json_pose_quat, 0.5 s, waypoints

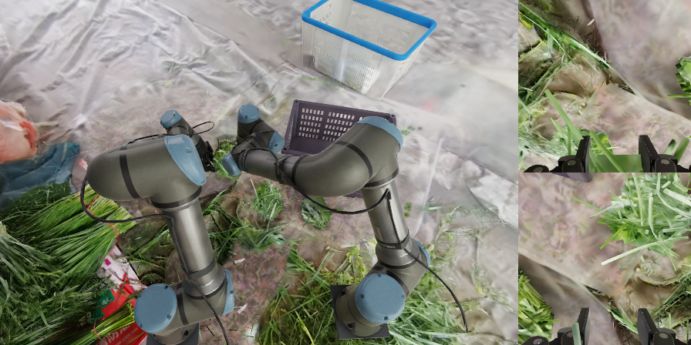R 590 61 217, 1 6 -100, -100 3 0, 45. L 594 201 209, -2 -36 -93, 100 -3 -1, 45. Camera -144 24 1237, 56 -1 -83, -4 -100 -1
{"right": {"position": [0.590, 0.061, 0.217], "rotation": [0.022, -0.696, 0.718, 0.019], "gripper": 0.045}, "left": {"position": [0.594, 0.201, 0.209], "rotation": [0.127, 0.704, 0.686, -0.136], "gripper": 0.045}}

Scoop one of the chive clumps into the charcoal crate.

{"right": {"position": [0.570, -0.048, 0.292], "rotation": [0.022, -0.687, 0.726, 0.018], "gripper": 0.044}, "left": {"position": [0.578, 0.089, 0.284], "rotation": [0.128, 0.712, 0.677, -0.134], "gripper": 0.044}}
